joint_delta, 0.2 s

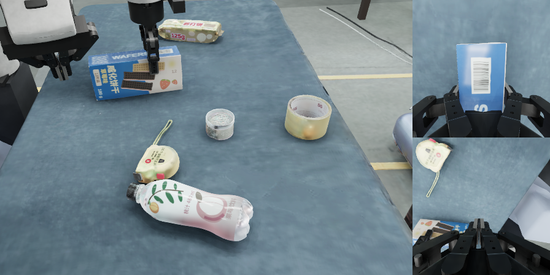R joints 5 -26 -3 -156 26 120 14, 335 -157 224, -13 40 -91, -95 -31 0, 1. L joints -4 9 -11 -144 4 153 -73, 446 126 75, 0 0 -100, 17 -98 0, 54. Camera 524 -667 506, 5 76 -65, 100 -7 0

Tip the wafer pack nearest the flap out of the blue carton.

R500500500500500500500499 L501493499495497498503459
